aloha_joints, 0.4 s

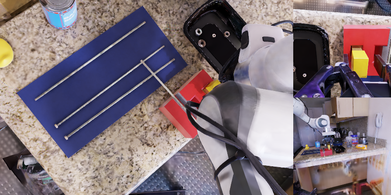R joints -10 -1 2 -121 1 121 -51, 534 -77 96, 0 -1 -100, -67 75 -1, 48. Camera 455 200 708, 10 -19 -98, -2 -98 19
[-0.171, -0.019, 0.027, -2.120, 0.014, 2.113, -0.893, 0.54]

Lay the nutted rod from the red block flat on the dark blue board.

[-0.172, -0.018, 0.023, -2.107, 0.019, 2.109, -0.900, 0.54]
